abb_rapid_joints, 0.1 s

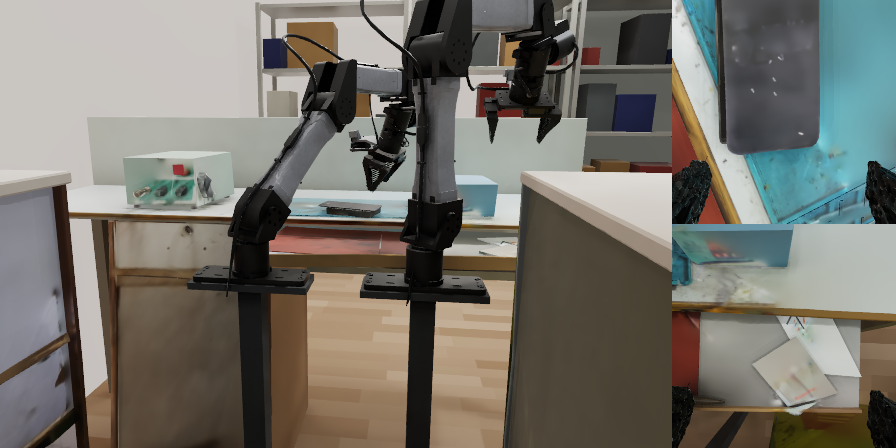R joints -45 88 94 -76 -21 -43, 275 -340 255, 48 2 -88, 2 -100 -2, 94. L joints -33 136 135 -86 -21 -105, 430 -48 135, 24 27 -93, 94 -32 14, 85. Camera -828 -113 300, 97 13 -21, 14 -99 0
T_ROB_R: MoveAbsJ [-45.5,87.9,93.6,-75.5,-20.9,-42.9], vmax, fine, tool0;
T_ROB_R: g_MoveTo 94.0;
T_ROB_L: MoveAbsJ [-32.5,135.7,135.0,-85.8,-20.8,-105.0], vmax, fine, tool0;
T_ROB_L: g_MoveTo 85.5;

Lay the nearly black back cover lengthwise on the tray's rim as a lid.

T_ROB_L: MoveAbsJ [-34.6,132.3,136.8,-87.4,-23.2,-108.6], vmax, fine, tool0;
T_ROB_L: g_MoveTo 84.2;
